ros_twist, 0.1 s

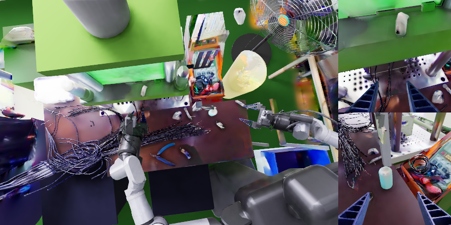R 360 -109 157, 59 72 -35, 77 -64 0, 69. L 556 402 321, 74 -40 -54, -48 -88 0, 43. Camera 407 302 1316, 10 -4 -99, -39 -92 0

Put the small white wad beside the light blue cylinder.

right_twist: {linear: {x: 0.000, y: 0.000, z: 0.000}, angular: {x: 0.00, y: 0.00, z: 0.00}}
right_gripper: {position: 0.070}
left_twist: {linear: {x: 0.083, y: -0.101, z: 0.154}, angular: {x: 0.00, y: 0.00, z: 0.02}}
left_gripper: {position: 0.042}
